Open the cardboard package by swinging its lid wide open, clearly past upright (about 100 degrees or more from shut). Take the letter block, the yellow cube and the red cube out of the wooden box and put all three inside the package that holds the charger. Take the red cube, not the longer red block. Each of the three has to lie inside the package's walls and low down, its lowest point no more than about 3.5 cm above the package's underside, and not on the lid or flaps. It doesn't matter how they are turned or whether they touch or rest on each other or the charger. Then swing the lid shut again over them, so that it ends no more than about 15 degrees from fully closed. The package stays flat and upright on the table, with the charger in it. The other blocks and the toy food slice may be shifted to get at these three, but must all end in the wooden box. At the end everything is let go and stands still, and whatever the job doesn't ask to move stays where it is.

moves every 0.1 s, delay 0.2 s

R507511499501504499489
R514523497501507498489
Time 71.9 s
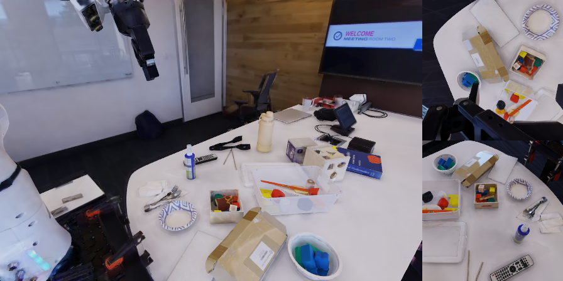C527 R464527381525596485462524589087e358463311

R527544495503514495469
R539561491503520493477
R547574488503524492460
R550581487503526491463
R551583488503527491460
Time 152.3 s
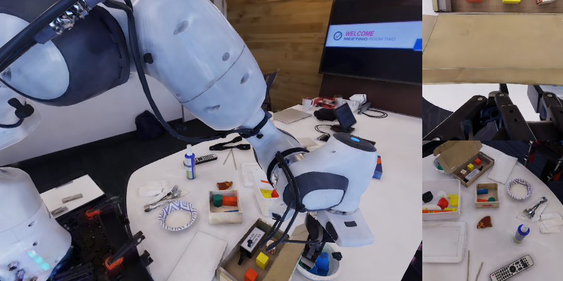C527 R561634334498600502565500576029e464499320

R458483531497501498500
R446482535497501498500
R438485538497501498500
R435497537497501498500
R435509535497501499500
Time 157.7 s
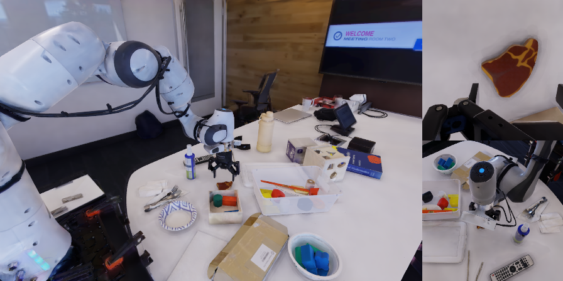C527 R514659448501600497594498467087e445517389

R504513514503499501500
R503507513503499501500
R502504512503499501500
R501503511503499502500
R500504511502499502500
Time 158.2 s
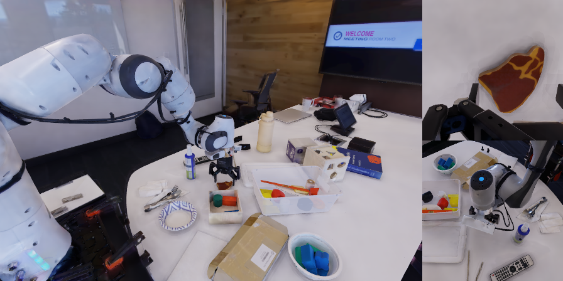C527 R515664449502600498594498467087e446524390

R500504508
R499504505
R499502502
hold
R499499499
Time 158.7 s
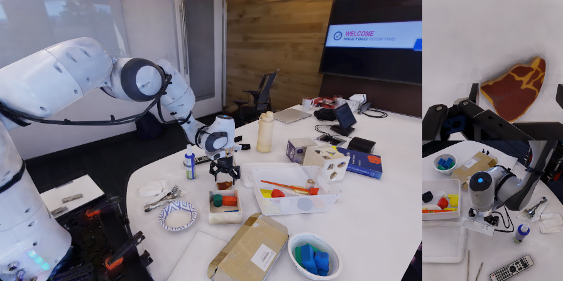C527 R515665452501600500595499468087e445526391

R499498498
R499499498
R499499498
hold
hold
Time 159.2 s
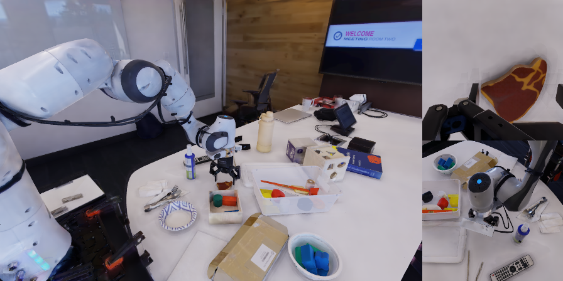C527 R515665452500600499595500468087e445527391

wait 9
R497501499500501500500
R496502498
R495505498
R495507499501502500500
R496508501
R498510503e494508506
R499509504e494509506
R501508504
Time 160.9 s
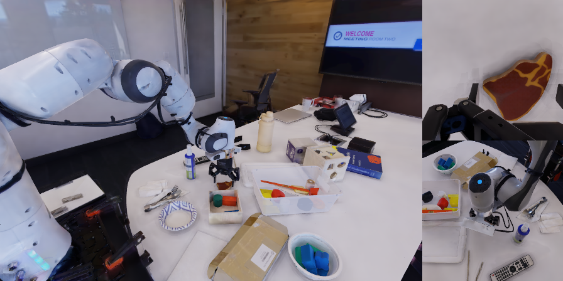C527 R513667450498600499594501467087e445527391

R502507504
R503506504
R503506503
R504506503
R503505504
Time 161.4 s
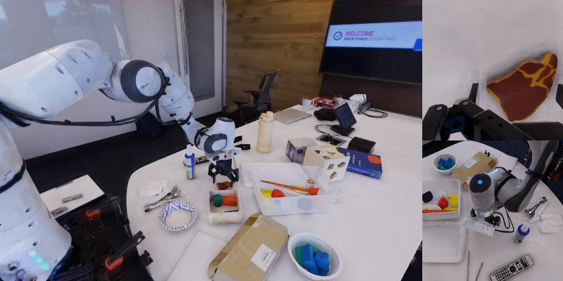C527 R513667450498600499594502466087e444527392

R503504504
R503502504
R503501503
R503500502
R502500501
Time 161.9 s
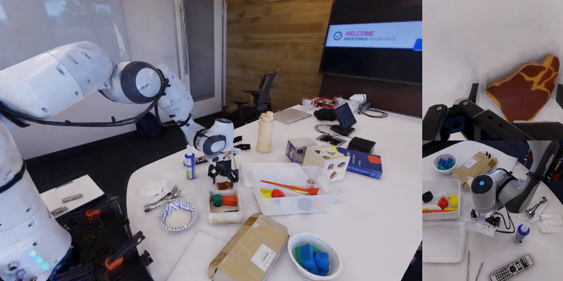C527 R513669451500600500594500467087e444528392

hold
hold
hold
hold
R499500500500500500460
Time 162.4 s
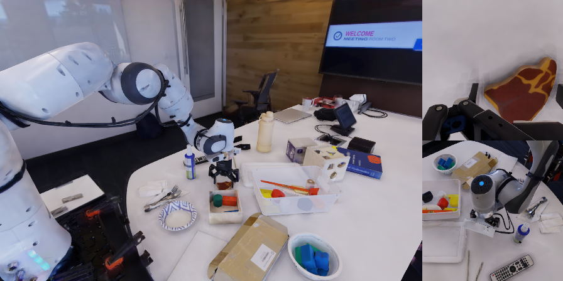C527 R514669451500600500594500467087e444529392

R499500500500500500460
R499500500500500500460
R499500500500500500460
R499500499500500500460
R499500499500500500460
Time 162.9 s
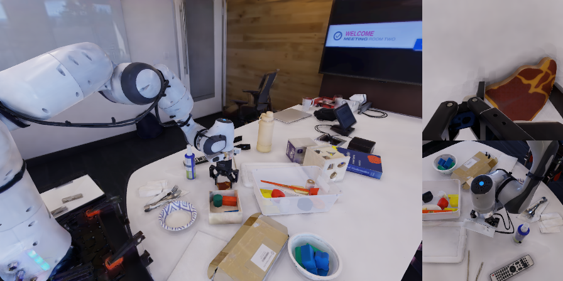C527 R514669451500600500594500467074e444528392

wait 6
R499485499
R499471499
R499444499
R498420497
R495422479498489501490
R490433459497479502490
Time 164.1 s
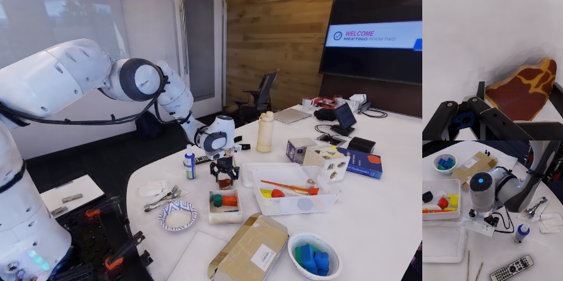C527 R516660454502600502594499466074e444522391

R487456437496467502490
R486474424496460502490
R487484420497456502490
R486487422498454501490
R486486425499453501490e509457458
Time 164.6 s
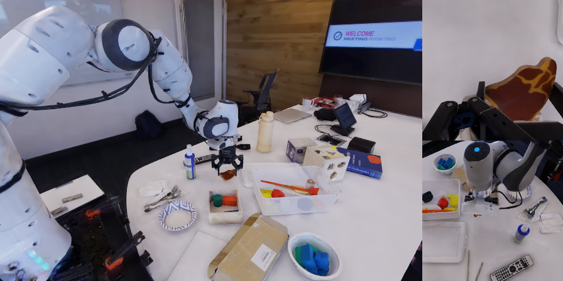C527 R517646434501600500600499509074e445503382

R486485428499452501490
R487493444499461501490
R488503459500470501490
R490515478500482500490
R492525491500489500490
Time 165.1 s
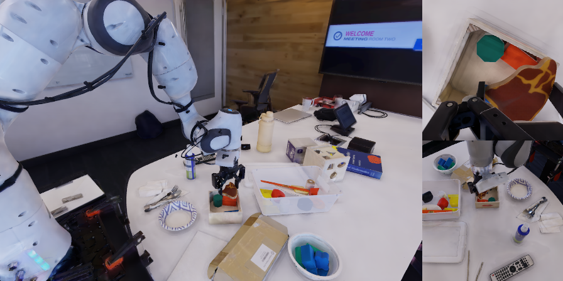C527 R516647412500600500584500554074e450497372

R494528498499494500490
R496529500499496500490
R499527501
R503524501
R504515502
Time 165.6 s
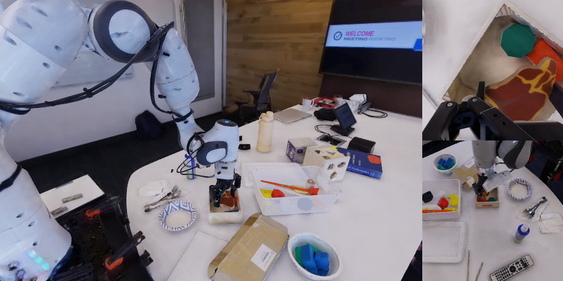C527 R512656409499600500581500559074e452500371

R505508503
R506503503
R506500503
R505499503
R504500502
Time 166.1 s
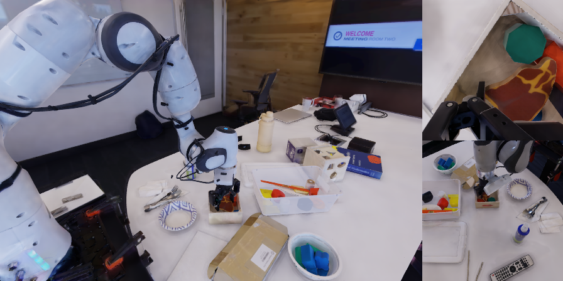C527 R512660409500600500581500559074e454503372

R503500501
hold
hold
hold
hold
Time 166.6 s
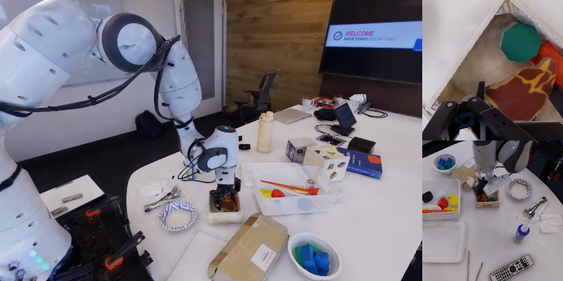C527 R514660410501600500579500561074e454504372

hold
hold
hold
hold
hold
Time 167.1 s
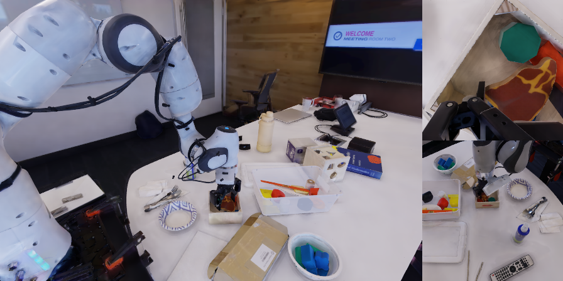C527 R513660410500600500580500560074e454504372

R500499500500500500514
R500499500500500500509
R500499500500500500509
hold
hold
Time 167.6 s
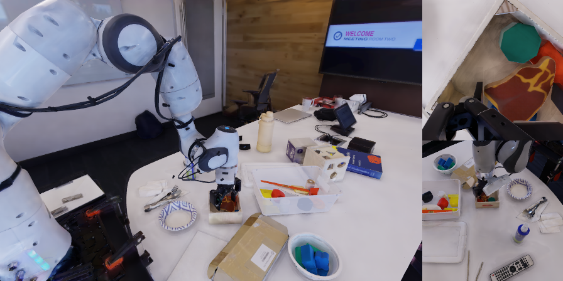C527 R513660410500600500580500560083e454503372

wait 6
R498488499
R497476498
R495463497
R492453495
R487438491
R483426489
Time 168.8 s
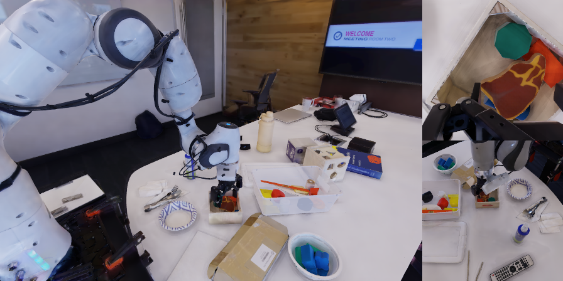C527 R515653411500600500580500560083e452498370

R480421487
R479421486
R480444487
R483467488
R486488490
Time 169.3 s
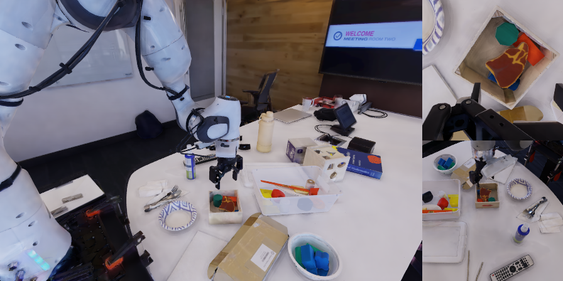C527 R513628409500600500580500560083e444483364

R489499492
R492502494
R494501496
R497499497
R499498499
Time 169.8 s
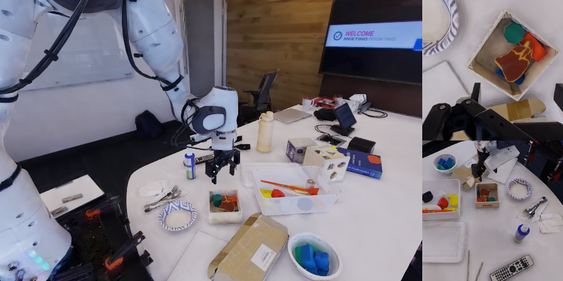C527 R509625407499600500580501560083e440478362

R501497500
R501498501
hold
hold
hold
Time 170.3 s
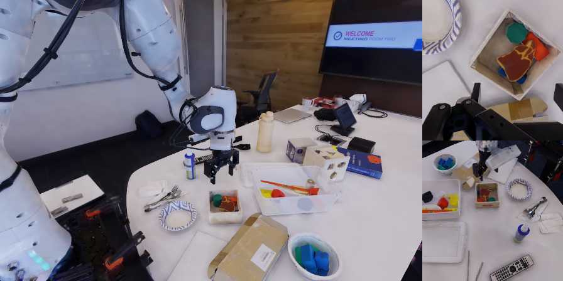C527 R509624407500600500580500560083e439477362

hold
hold
hold
hold
hold
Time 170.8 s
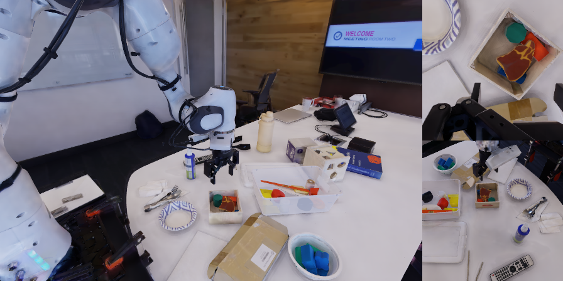C527 R509624407500600500580500560083e439477362

hold
hold
hold
hold
hold
